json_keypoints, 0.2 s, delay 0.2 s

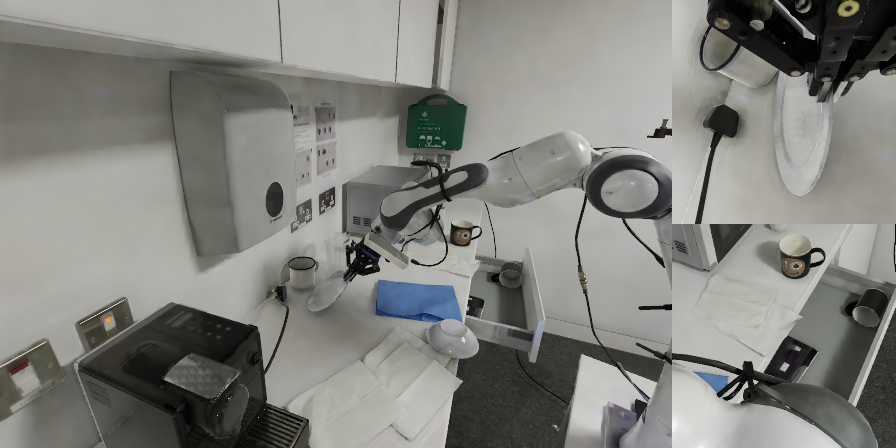R 751 116 95, 44 40 -80, -62 -51 -59, 5. Camera 226 789 591, 60 -71 -36, -76 -64 -1
{"arm": {"points": [698.4, 68.0, 191.2, 758.4, 122.5, 101.9, 743.3, 109.9, 87.3]}}

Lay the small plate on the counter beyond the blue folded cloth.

{"arm": {"points": [678.4, 48.1, 139.6, 739.8, 99.6, 49.7, 727.3, 89.3, 37.6]}}
